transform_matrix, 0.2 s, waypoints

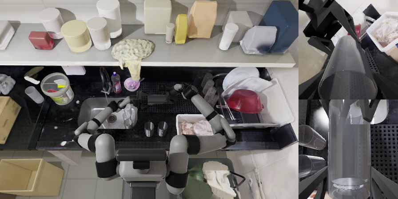R 444 -115 238, -2 57 -82, 100 0 -2, 58. L 443 -34 230, 0 -100 0, -71 -1 -70, 62. Camera -172 -30 1235, 52 1 -85, 1 -100 0
right matrix: 0.008 1.000 -0.015 0.444 0.819 0.003 0.574 -0.115 0.574 -0.017 -0.819 0.238; gripper: 0.058
left matrix: -0.705 -0.709 0.004 0.443 0.001 -0.006 -1.000 -0.034 0.709 -0.705 0.005 0.230; gripper: 0.062

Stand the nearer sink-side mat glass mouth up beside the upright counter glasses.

right matrix: 0.008 1.000 -0.017 0.444 0.818 0.003 0.575 -0.115 0.575 -0.018 -0.818 0.238; gripper: 0.083
left matrix: -0.706 -0.708 0.000 0.443 0.001 -0.001 -1.000 -0.034 0.708 -0.706 0.001 0.228; gripper: 0.022
